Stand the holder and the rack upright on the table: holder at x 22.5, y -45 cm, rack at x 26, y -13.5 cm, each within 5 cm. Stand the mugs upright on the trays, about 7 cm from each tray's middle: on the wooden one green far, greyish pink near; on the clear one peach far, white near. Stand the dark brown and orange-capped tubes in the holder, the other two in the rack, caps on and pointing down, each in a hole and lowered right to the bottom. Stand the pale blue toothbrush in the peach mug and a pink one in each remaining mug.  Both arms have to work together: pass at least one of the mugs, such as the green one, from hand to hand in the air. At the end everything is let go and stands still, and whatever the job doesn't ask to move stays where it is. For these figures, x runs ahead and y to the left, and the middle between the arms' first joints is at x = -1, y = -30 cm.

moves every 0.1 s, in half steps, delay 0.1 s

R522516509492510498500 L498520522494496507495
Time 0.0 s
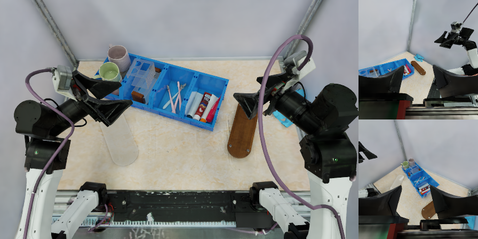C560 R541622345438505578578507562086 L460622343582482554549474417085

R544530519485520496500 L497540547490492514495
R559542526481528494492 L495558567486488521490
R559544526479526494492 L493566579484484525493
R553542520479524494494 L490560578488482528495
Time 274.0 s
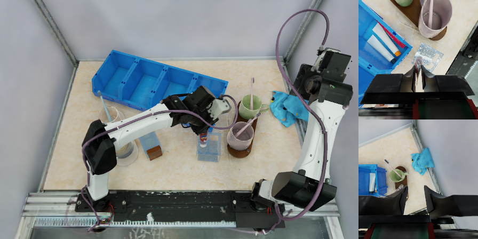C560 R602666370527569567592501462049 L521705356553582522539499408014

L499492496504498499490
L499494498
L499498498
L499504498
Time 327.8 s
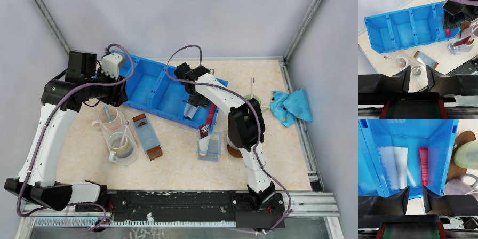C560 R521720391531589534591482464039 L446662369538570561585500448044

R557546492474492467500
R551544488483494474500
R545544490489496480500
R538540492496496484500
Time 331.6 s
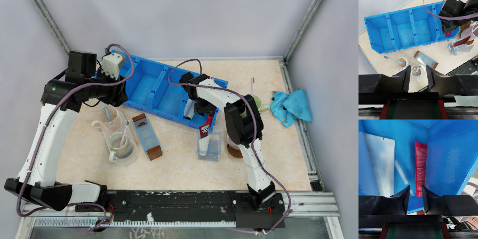C560 R528734389536590526592471473035 L446662369538570561585500448044

R494542513504506509494
R494542513504506509469
R492542512504506509471
R487544515505506512482
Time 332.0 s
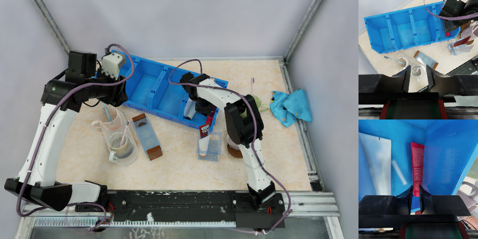C560 R529733389537589527591470473010 L446662369538570561585500448044

R488554507501506511500
R502542494496506505500
R506518493
R500500500500500500500
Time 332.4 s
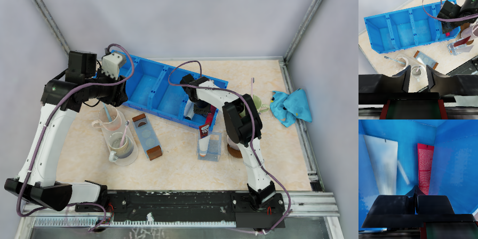C560 R526739391533590527593475472000 L446662369538570561585500448044

hold
R500498500
R500496500
R501494498
R501492498
R501490498
R501488498
R501486498
R501486498
R503472505504508495500
R507456512508518488500
R514444523511524482500
R526436524514526475500
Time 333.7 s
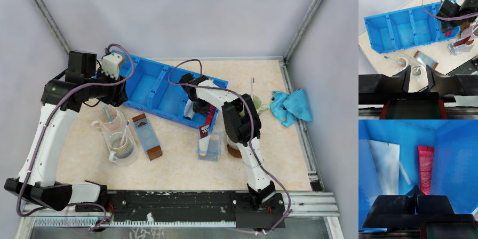C560 R525738393533590528592476468000 L446662369538570561585500448044

R547442526511520470500
R561452526509514469500
R572462532507510469500
R581464538505508468500
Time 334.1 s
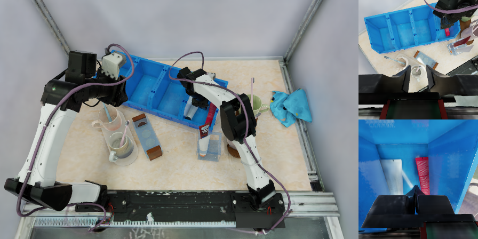C560 R527734398541586529587473458000 L446662369538570561585500448044

R579464544507504469500
R573464544507500471500
R557472525503498474500
R544480515500496477500
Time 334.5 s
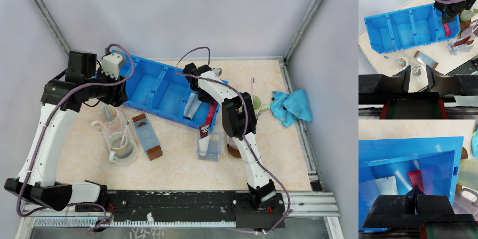C560 R535734405549582530582468453000 L446662369538570561585500448044

R529488507499496481500
R520494502501494484500
R518500501500496485500
R519506499500496485500
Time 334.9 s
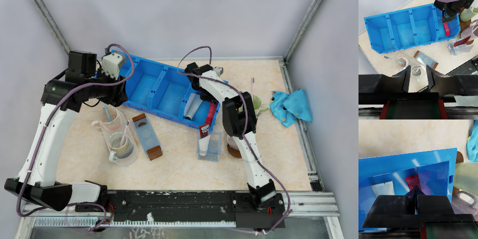C560 R538734406551580530581466453000 L446662369538570561585500448044

R520504495498496485500
R519502493496496484500
R518500489494496486500
R518498489493496488500
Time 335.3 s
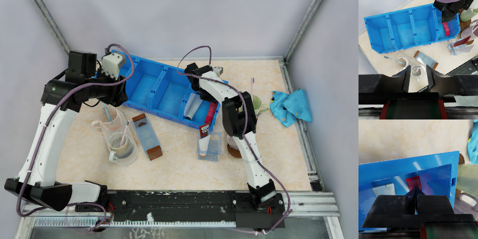C560 R538735408552579532581466452000 L446662369538570561585500448045

R511498491496496491500
R502498492499496496500
R495498494502498501500
R487498496502498507500
